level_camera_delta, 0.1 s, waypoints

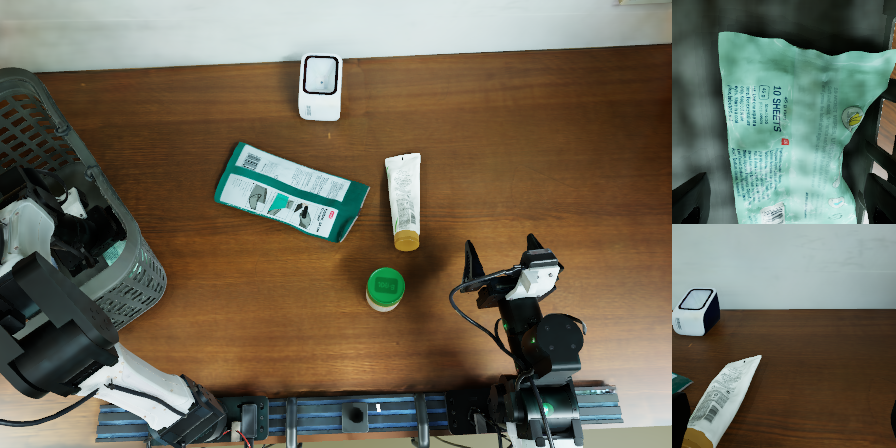R 244 724 231, -13 11 99, 99 2 12, 97. L -438 840 273, 7 99 15, 79 -15 59, 77. Camera 906, -2 94 35, 100 2 0

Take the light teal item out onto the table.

R500500500500500500500 L503519500499498499501
